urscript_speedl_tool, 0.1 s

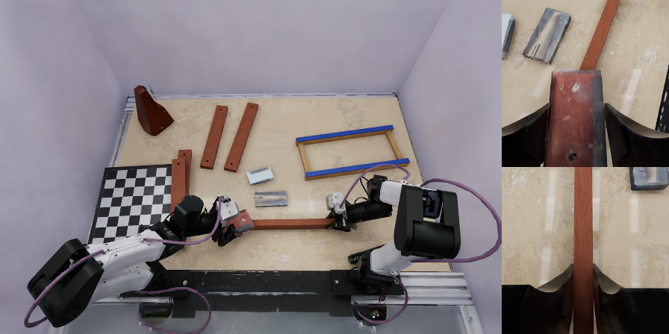R 214 932 337, -83 55 1, -1 -2 100, 20. L -74 898 327, 83 46 32, 36 0 -93, 62. Camera 963, -3 86 51, 100 3 0

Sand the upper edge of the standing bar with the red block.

speedl(in_tool([-0.020, 0.008, 0.004, 0.05, -0.11, 0.06]), a=5) # right
rq_move(255) # right
speedl(in_tool([0.002, -0.002, 0.006, 0.00, 0.00, 0.00]), a=5) # left
rq_move(192) # left
